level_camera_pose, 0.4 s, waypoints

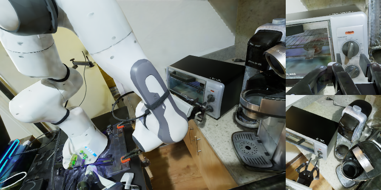R 145 434 495, 79 16 59, 57 16 -81, 36. Camera 588, -16 54 83, 96 28 0
R536608374579516559557516419036

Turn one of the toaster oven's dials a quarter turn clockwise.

R546612378581512557555517418036
